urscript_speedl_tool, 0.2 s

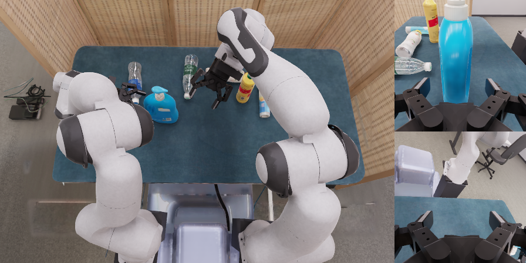R 27 844 392, -49 55 -67, -86 -44 27, 85. L -219 1003 453, 90 43 -8, -8 -1 -100, 85. Camera 1156, 1 95 31, 100 -1 0

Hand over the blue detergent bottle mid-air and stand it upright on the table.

speedl(in_tool([0.000, 0.000, 0.000, 0.00, 0.00, 0.00]), a=5) # right
rq_move(0) # right
speedl(in_tool([0.006, -0.004, -0.111, -0.02, -0.01, 0.00]), a=5) # left
rq_move(1) # left
